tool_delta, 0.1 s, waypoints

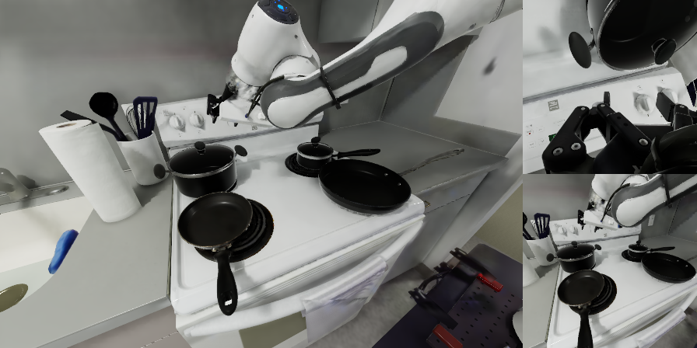R -126 170 582, -46 69 56, -88 -30 -36, 67. Camera 407, -2 55 84, 100 4 0

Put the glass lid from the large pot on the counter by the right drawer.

R515525508510495487499
